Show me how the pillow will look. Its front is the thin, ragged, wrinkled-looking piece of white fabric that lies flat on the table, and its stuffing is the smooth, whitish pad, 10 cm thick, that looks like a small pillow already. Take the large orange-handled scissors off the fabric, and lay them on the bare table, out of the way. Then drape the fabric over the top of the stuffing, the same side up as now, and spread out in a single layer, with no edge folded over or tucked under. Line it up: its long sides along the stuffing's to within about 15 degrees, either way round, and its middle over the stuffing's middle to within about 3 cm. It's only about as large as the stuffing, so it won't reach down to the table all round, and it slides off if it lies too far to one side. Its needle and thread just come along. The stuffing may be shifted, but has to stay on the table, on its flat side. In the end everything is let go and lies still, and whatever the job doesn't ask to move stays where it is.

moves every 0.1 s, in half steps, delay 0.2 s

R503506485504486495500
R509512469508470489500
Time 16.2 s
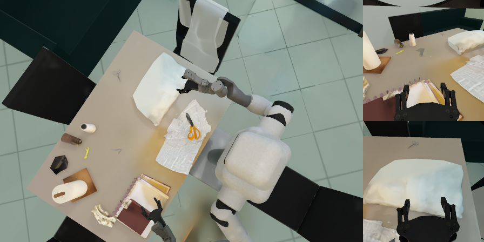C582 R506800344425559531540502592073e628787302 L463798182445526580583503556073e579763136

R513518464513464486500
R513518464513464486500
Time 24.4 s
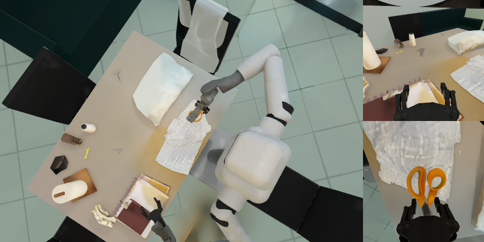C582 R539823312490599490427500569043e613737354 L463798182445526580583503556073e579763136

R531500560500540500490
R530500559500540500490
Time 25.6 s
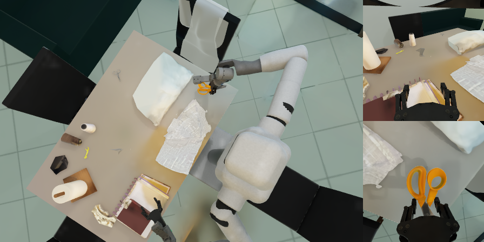C582 R554827344486599500507500600043e637730349 L463798182445526580583503556073e579763136

R504534500499524498490
R503528496497514499490
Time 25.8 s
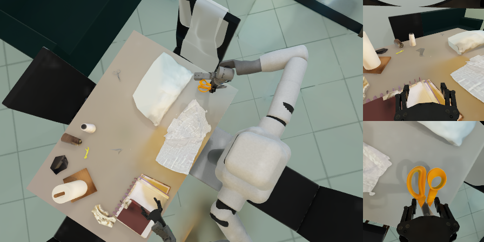C582 R555830347486599503519499598043e637731349 L463798182445526580583503556073e579763136

R501522497500508500490
R502518499
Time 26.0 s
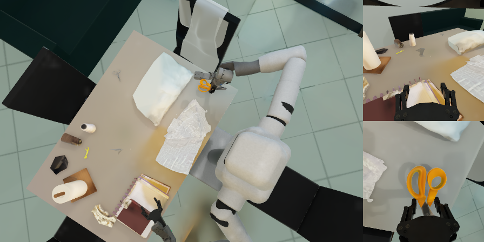C582 R555833346487599503524500597043e636732350 L463798182445526580583503556073e579763136

R501518497500504500490
R502518499
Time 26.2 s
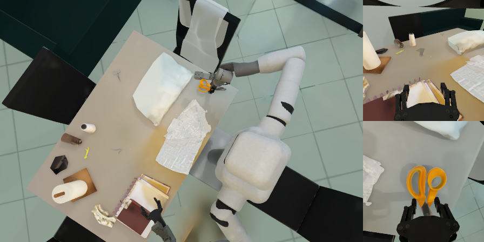C582 R555835346487599504526499597043e636733349 L463798182445526580583503556073e579763136

R501516497497504499490
R502514499500504500490
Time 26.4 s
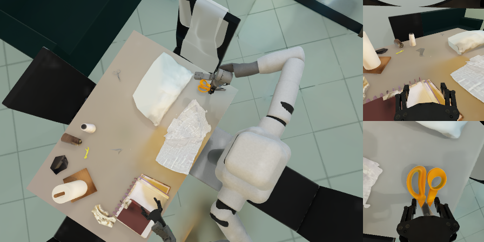C582 R555836346486599505527499596043e635734349 L463798182445526580583503556073e579763136

R500508500
R501504497
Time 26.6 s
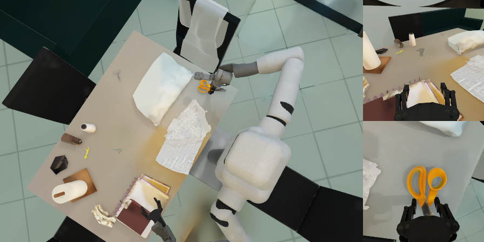C582 R555837347486599505529500596043e635734349 L463798182445526580583503556073e579763136

hold
hold
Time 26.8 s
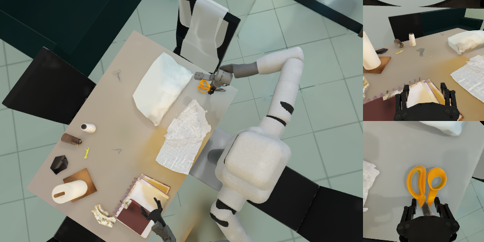C582 R555838347487599505529499596043e635735349 L463798182445526580583503556073e579763136

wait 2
R502502499500500500515
R502502499500500500515
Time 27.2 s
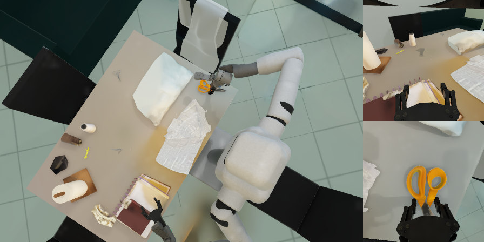C582 R555838346487599505529499596043e635735349 L463798182445526580583503556073e579763136

R500500500500500500513
hold
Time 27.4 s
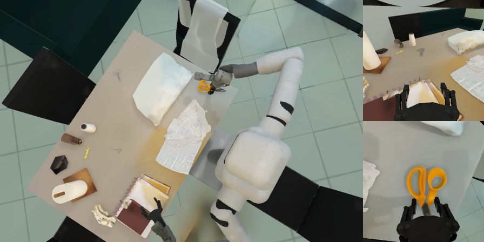C582 R555838346486599505529499596053e635735349 L463798182445526580583503556073e579763136

hold
hold
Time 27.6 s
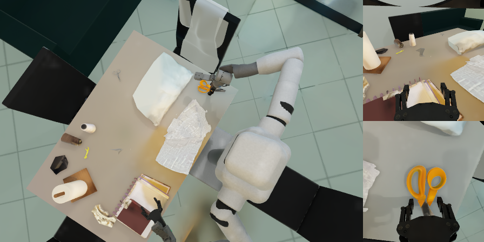C582 R555838346486599505529499596056e635735349 L463798182445526580583503556073e579763136

hold
R500494500
R500490500
R500466500
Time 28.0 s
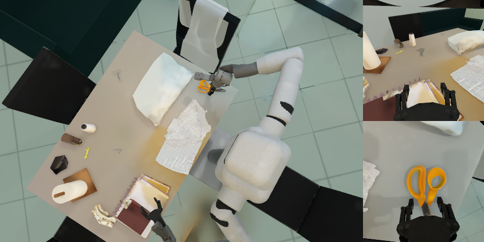C582 R555838346487599504529500596056e635735349 L463798182445526580583503556073e579763136

R500444504
R495460507
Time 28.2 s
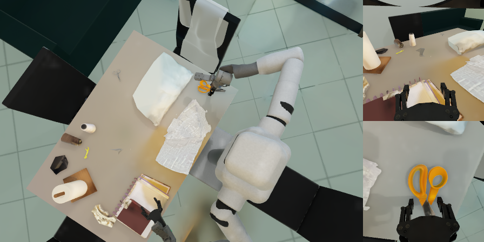C582 R556836345487599504529500596056e636733349 L463798182445526580583503556073e579763136

R496484506
hold
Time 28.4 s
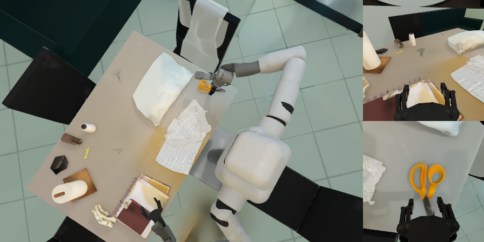C582 R555831346487599504529500596056e636732349 L463798182445526580583503556073e579763136

hold
hold
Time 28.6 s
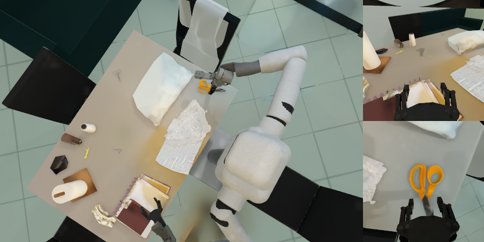C582 R555831346487599504529500596056e637731349 L463798182445526580583503556073e579763136

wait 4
R490500489500506500469 L506520520492492488460
R482502478501512502469 L512538541484486477460
R475502468500514504479 L522542556482486473465
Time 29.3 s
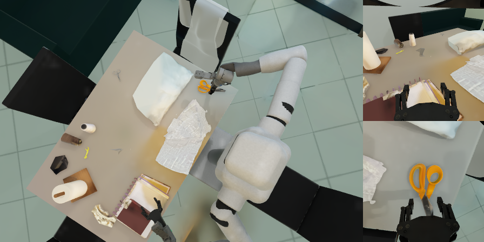C582 R556831346488599505531499595046e636732349 L463800183443530577581501559061e580762137

R478504466499514503495 L520542557480486474484
R478506466499514503500 L520542557480486474494
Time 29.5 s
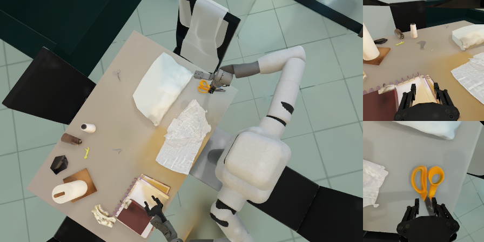C582 R553830344486599507537499593026e635734350 L465805188443541571577498564032e582761137

R479506464499514503500 L521540559483486475500
R482506464501514502500 L524540560483486475500
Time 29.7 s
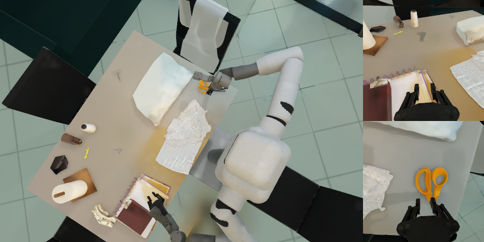C582 R550830341485599508542499591025e633736350 L466810193443552564573496569027e582761137

R480506465501512502500 L525538561483486475500
R479506464499512503500 L527534561483486475500
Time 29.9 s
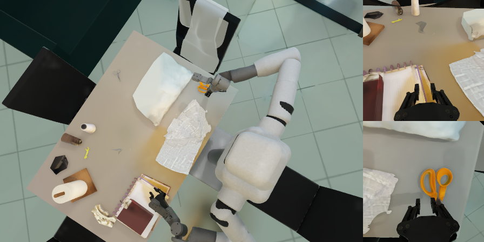C582 R548831338485598510547498588025e632738350 L469815197445562556567494574027e581763138

R479506464499514503500 L527530558483486475500
R481506463498514501500 L531526556484488477500
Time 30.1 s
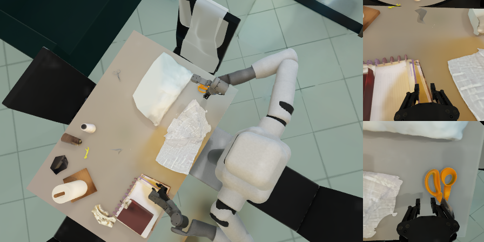C582 R546831336484598511551499586025e630741350 L472820202448571547562493578027e579768140

R481506463498514501500 L530524554484486477500
R480504465499514503500 L534522552484486477500
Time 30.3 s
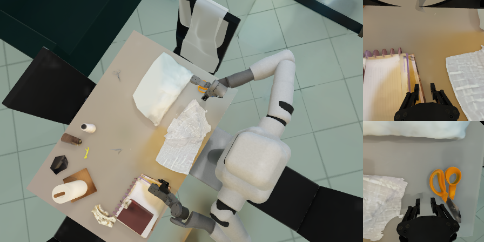C582 R544831332484598512556499583025e627743350 L475823207453579539557494582027e575774145

R482504464499512503500 L535520551484486477500
R483506466501512502500 L547528534476486472500e395516484
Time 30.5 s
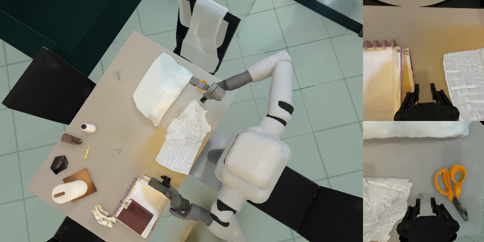C582 R542831330484598513561499579025e625746349 L478825212457584534552492585027e571778147

R484506468500510500500 L558532533475486468500e407530512
R488506472498508501500e472504503 L557530527473488469500e404524511
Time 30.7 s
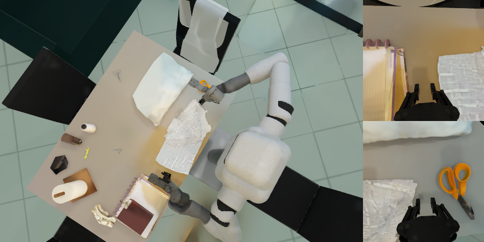C582 R540831327484598515565499576025e623749349 L479826215460587529548492588027e565779147

R490504480498508501500e477494507 L555526524475490473500e316458440
R490500489 L548522514477494478500e280412418
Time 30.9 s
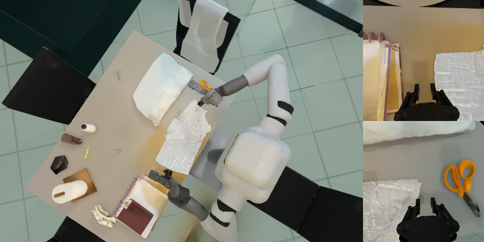C582 R539832324485598515567500574025e620750349 L483828218465591524543493590027e556780145

R490502489501504502500 L535520489477496485500e304400439
R495504491 L511512487483498493500
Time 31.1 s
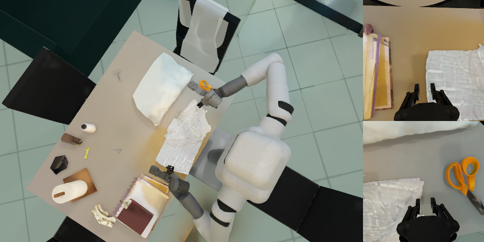C582 R538832323484598515568500573025e618750349 L488830222473594519539493592027e540774140

R495502491 L508504503493500495500
R498504492500502500500e483490506 L505502504495500498500
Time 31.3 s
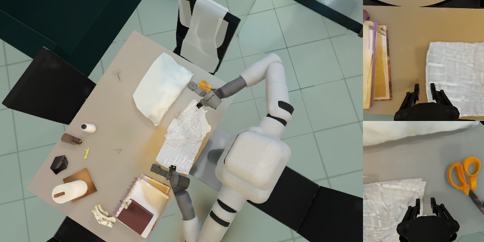C582 R537832323484597516569500572025e618750349 L490831220476596512538497592027e525766136

R495504491e482486509 L507504505495498498500e438464507
R495500496500502500500 L507504505495498496500e443466511
